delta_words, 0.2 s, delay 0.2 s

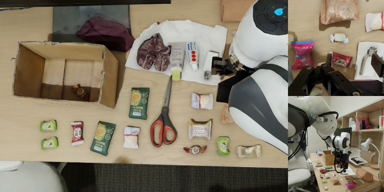R 121 771 179, -2 100 -3, -99 -2 13, 70. Camera 868, -15 97 17, 99 15 0

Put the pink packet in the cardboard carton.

R right 65 down 14 away 11 tipaway 2 cw 1 tipright 1 open 1
